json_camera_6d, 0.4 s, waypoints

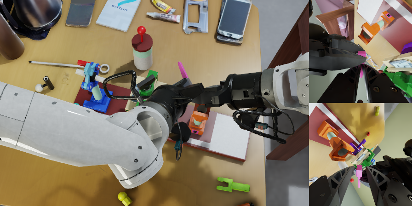R 86 -23 719, -81 7 58, -56 22 -80, 31. L 67 -45 717, 42 -45 79, -74 32 59, 11. Camera 834, 0 -41 -91
{"right": {"position": [0.086, -0.023, 0.719], "rotation": [0.186, 0.972, 0.140, -0.556, 0.222, -0.801], "gripper": 0.031}, "left": {"position": [0.067, -0.045, 0.717], "rotation": [0.518, 0.833, 0.196, -0.743, 0.324, 0.585], "gripper": 0.011}}

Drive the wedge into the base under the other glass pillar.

{"right": {"position": [0.085, -0.023, 0.721], "rotation": [0.183, 0.973, 0.143, -0.557, 0.222, -0.800], "gripper": 0.000}, "left": {"position": [0.067, -0.045, 0.717], "rotation": [0.518, 0.833, 0.196, -0.743, 0.324, 0.585], "gripper": 0.000}}
